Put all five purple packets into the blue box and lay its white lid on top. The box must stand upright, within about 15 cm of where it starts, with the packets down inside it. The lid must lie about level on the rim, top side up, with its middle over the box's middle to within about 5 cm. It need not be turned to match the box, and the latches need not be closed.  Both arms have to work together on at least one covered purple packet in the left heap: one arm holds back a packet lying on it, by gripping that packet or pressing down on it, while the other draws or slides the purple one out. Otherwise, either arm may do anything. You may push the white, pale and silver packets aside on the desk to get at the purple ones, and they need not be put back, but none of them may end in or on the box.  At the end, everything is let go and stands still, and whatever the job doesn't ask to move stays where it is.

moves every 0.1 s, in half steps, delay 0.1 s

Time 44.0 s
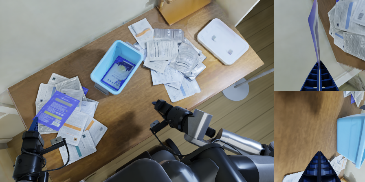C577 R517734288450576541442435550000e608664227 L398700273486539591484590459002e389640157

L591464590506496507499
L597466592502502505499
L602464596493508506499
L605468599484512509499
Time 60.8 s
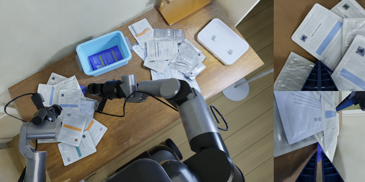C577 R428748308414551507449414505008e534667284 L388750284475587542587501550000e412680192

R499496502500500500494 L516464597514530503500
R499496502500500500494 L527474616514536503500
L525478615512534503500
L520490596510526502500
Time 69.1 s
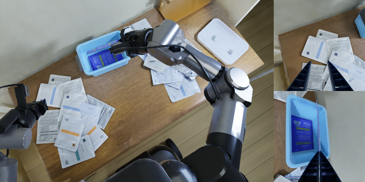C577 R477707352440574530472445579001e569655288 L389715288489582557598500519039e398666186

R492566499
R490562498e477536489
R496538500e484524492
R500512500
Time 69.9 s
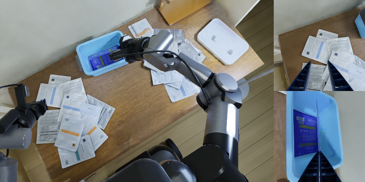C577 R475718352441575530472446579001e566662286 L389715288489582557598500519039e398666186

R501500503500500500522
R515474495500500500515
R524446488
R529436488
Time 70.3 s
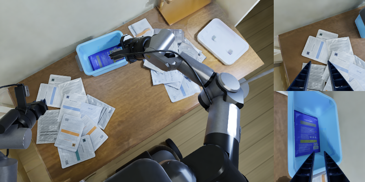C577 R477715351441575530472446579021e568660286 L389715288489582557598500519039e398666186

R527442485
R551456486504502501500
R572468487509506506500
R601506484512512507500
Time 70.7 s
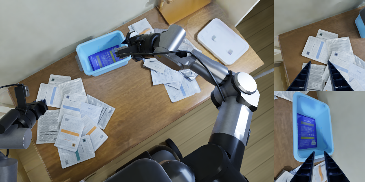C577 R486702349439572534475442578021e581655282 L389715288489582557598500519039e398666186

R620534481515514510500
R632554475514516508500e604502401
R635556474514516508500e586504396
R631554474513516511500
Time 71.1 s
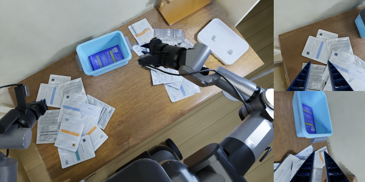C577 R507707346437562547487432572021e598652269 L389715288489582557598500519039e398666186

R635556474512518509500
R632552475513518510500
R629550478513518510500
R630552482514518508500
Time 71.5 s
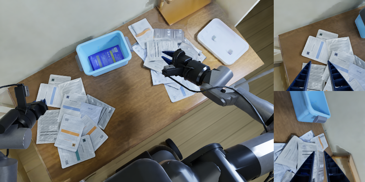C577 R531714343438549562502423563021e609650252 L389715288489582557598500519039e398666186

R621550481514516508500
R612546484512516509505
R605540490513516510505
R603536496512518507500
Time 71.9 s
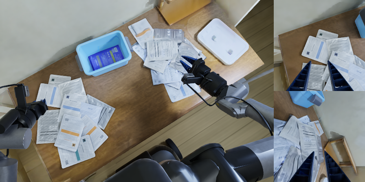C577 R557722341443534575517416551025e612647248 L389715288489582557598500519039e398666186

R602538497509520504500
R615538509486528486500
R633544516463538468500
R603524528468536468500
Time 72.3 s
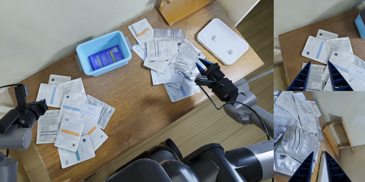C577 R578730342459542581521418553025e612651243 L389715288489582557598500519039e398666186

R558508516476522480500
R528496522480516490500
R547496523483524489500
R564500538477536478500
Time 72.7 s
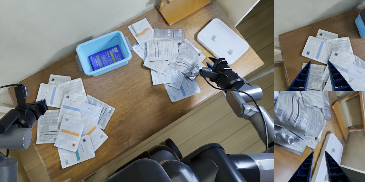C577 R593734345484565575517427566025e609661235 L389715288489582557598500519039e398666186

R572508546463540468500
R550512552473530476500
R535526546482518484500
R519558523488510491500
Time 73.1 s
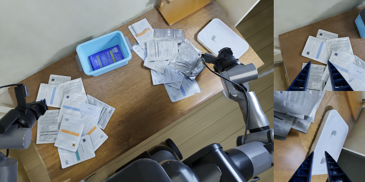C577 R605738352511578561521438576025e602670244 L389715288489582557598500519039e398666186

R505564519
R498544506
R498516499
hold
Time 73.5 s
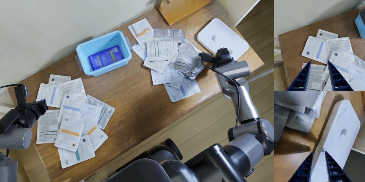C577 R607747355515580558521440577025e597673251 L389715288489582557598500519039e398666186

hold
hold
R503504499
R505504498
R506504496
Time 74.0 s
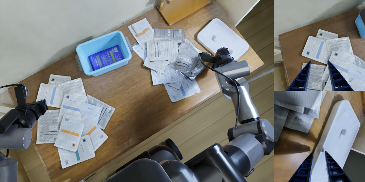C577 R607747355515580558521440577025e597673251 L389715288489582557598500519039e398666186

R508504497
R509504495
R509504495
R509504495
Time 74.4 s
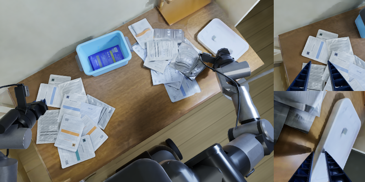C577 R608748355515580558521440577025e597673250 L389715288489582557598500519039e398666186

R510504496
R510504497
R505504498
R503506497
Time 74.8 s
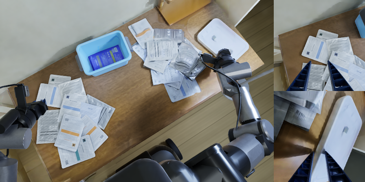C577 R609749354515580558521440577026e597673250 L389715288489582557598500519039e398666186

R503510497
R500500500
R500500500
hold
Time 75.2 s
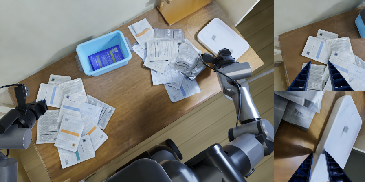C577 R610749355515580559521439577026e597673250 L389715288489582557598500519039e398666186

hold
R501506496
R501508492
R505508487
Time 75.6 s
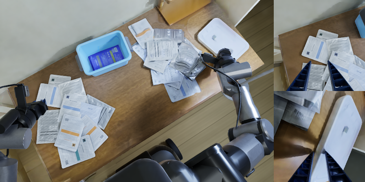C577 R610749355515580559521439577026e597672250 L389715288489582557598500519039e398666186

R511508483
R518506477
R524506471
R531508465
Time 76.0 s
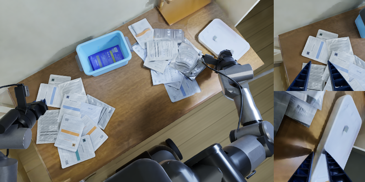C577 R611749353515579559521439576027e598672248 L389715288489582557598500519039e398666186

R534508462
R538506459
R538506457
R538506457
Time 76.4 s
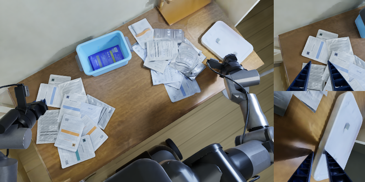C577 R618749346515579559521439576027e602670243 L389715288489582557598500519039e398666186

R536508458
R535506460
R536506458
R538508459
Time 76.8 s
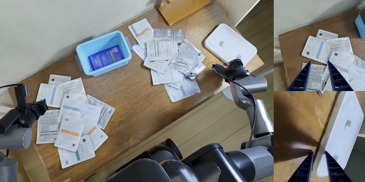C577 R623749341514579559521439576027e605667238 L389715288489582557598500519039e398666186

R538508459
R538508457
R539508455
R528494468
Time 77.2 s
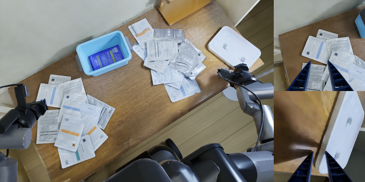C577 R629749335514579560521439576028e607665234 L389715288489582557598500519039e398666186

R516480481
R487474510e500502496
R467472534e492512510
R471484529
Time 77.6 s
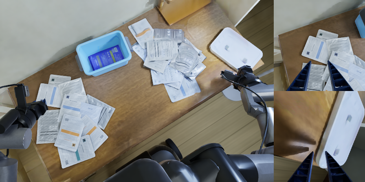C577 R631746332516580557521441578027e609663232 L389715288489582557598500519039e398666186

R489492513
hold
hold
R511512511502492501500
R522524521502484501500
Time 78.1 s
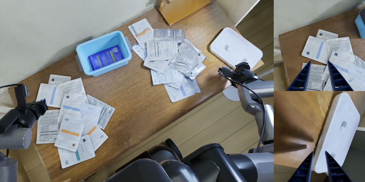C577 R628745336513580559519439577027e608664234 L389715288489582557598500519039e398666186

R523526513499492497500
R511518504
R499512502
R500510500
